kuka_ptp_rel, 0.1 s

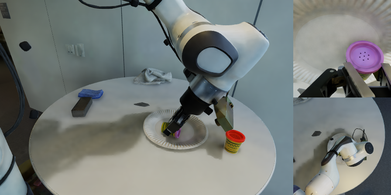R joints -17 4 -30 -127 23 110 -145, 361 -272 25, 4 46 -89, -100 8 0, 38. Camera -51 -359 339, 83 35 -43, 40 -92 2

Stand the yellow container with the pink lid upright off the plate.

PTP_REL {A1 0.00, A2 0.26, A3 0.03, A4 0.16, A5 0.17, A6 0.08, A7 -0.06}
GRIP(0.4)
